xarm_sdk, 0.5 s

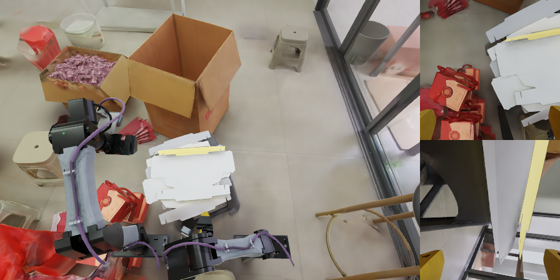R 109 -13 469, 98 -3 -18, 18 2 98, 79. L 269 274 808, 45 -3 -89, -7 -100 0, 92. Camera -113 -43 1435, 54 1 -84, 1 -100 -1
right.set_servo_cartesian([109.0, -13.3, 468.7, 100.3, 1.4, 88.3])
right.set_gripper_position(724)
left.set_servo_cartesian([269.3, 274.4, 808.2, 179.8, -26.6, -3.6])
left.set_gripper_position(845)

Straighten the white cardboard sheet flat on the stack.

right.set_servo_cartesian([109.8, -10.1, 479.9, 97.7, 2.4, 91.3])
right.set_gripper_position(735)
left.set_servo_cartesian([269.6, 274.5, 808.2, 179.8, -26.6, -3.6])
left.set_gripper_position(849)
